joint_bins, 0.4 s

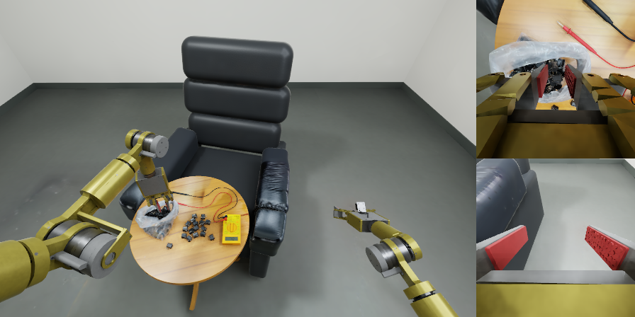R joints -100 90 -105 102 -20 -45 -158, 571 -430 56, 75 -3 -66, -2 -100 1, 83. L joints -132 -105 104 -47 1 92 -39, 571 303 68, 0 0 -100, 31 -95 0, 27. Torso joints 135. Base. Camera 61 0 840, 71 1 -70, 0 -100 0

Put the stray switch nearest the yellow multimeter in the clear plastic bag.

128 128 128 128 128 128 128 255 128 128 128 124 128 134 128 82 128 128 128 128
